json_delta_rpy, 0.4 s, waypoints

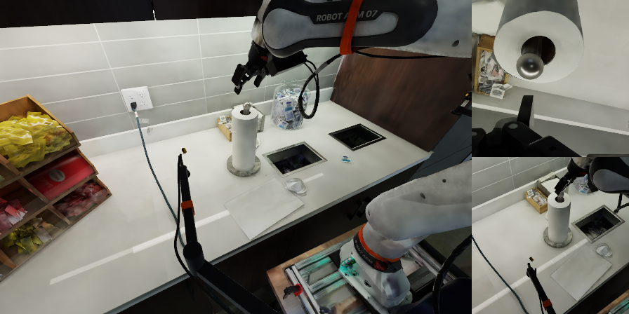R 491 239 420, 40 14 -91, -34 94 -1, 87. Camera -99 519 680, 70 -29 -65, -38 -93 0

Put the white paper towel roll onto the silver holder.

{"arm": {"position": {"x": 1.3, "y": 1.0, "z": -0.8}, "rotation": {"roll": 0.1, "pitch": 0.3, "yaw": 0.2}}}
